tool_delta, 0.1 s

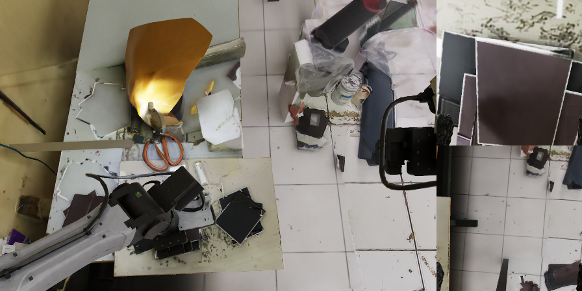R 309 494 211, -5 89 45, 100 2 5, 94. L -94 747 129, 13 99 7, 27 4 -96, 87. Camera 799, 0 92 40, 100 0 0

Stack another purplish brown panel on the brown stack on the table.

R500500500 L510504518496505505499
